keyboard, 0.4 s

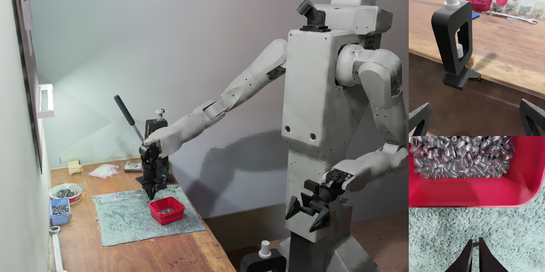R -223 830 1528, 0 100 1, -82 1 -57, 7. L 304 710 1140, -70 38 -61, -66 -2 75, 89. Base. Head -58 50. Camera 886, 0 34 94, 100 0 0

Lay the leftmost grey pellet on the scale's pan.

R> d9 r40 k2 e1 j2 x5 B 0 0 0.1
